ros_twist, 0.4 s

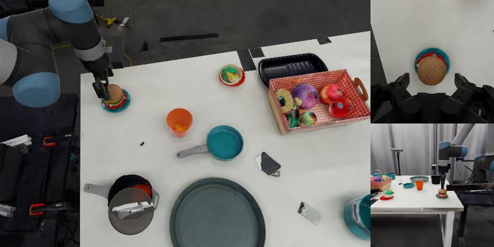R 344 245 92, 0 0 -100, 0 -100 0, 85. Camera 553 -218 708, 3 45 -89, 100 -7 0

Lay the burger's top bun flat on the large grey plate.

twist: {linear: {x: 0.000, y: 0.001, z: -0.034}, angular: {x: 0.00, y: 0.00, z: 0.00}}
gripper: {position: 0.085}
